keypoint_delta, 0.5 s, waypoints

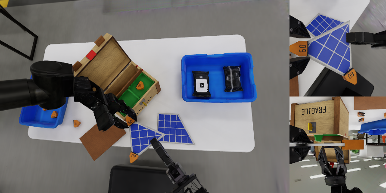R -78 673 -14, -59 -1 81, -3 -100 -3, 5. L -173 659 65, 39 86 -33, -80 13 -59, 39. Camera 855, -17 96 24, 99 17 0

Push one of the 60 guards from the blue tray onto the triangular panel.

R500500500500495500500505501 L446474529506500503499502512
